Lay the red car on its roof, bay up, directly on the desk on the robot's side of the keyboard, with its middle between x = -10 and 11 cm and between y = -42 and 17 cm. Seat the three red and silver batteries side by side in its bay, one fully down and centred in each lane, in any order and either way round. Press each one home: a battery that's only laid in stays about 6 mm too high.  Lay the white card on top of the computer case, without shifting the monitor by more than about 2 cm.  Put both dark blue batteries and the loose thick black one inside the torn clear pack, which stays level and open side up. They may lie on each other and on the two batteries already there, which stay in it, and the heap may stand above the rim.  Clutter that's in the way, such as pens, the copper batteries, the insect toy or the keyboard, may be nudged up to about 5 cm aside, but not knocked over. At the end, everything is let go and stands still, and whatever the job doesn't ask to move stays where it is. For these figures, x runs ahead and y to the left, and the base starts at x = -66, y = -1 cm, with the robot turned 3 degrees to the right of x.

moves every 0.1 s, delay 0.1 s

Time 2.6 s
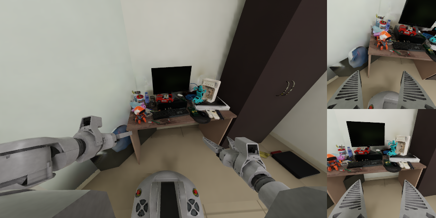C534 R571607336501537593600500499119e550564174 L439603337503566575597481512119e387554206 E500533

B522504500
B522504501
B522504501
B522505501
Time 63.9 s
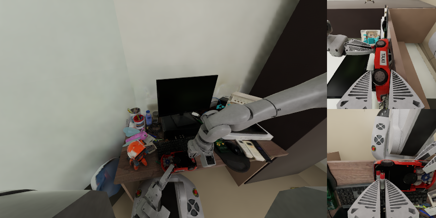C532 R540637331497597523401500488012e620520297 L510647319560499580501600501052e404587252 E500533

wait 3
R500502500
R500504501
R500507501
R500509501499500500490
R501509500e494495508
R501508500e494494508
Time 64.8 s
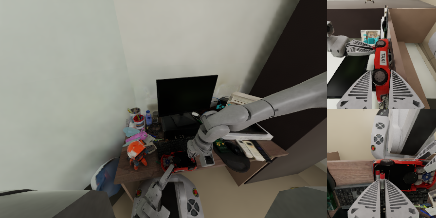C532 R540639331497598522401499489012e619520298 L510647319560499580501600501052e404587252 E500533

R500503503
R500504502499501499490
R501506500
R500505500
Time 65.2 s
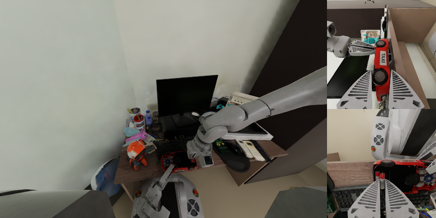C532 R540641332498598521401500489012e617519300 L510647319560499580501600501052e404587252 E500533

R500503500
hold
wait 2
R499501499500500501514
R499501499500500501505
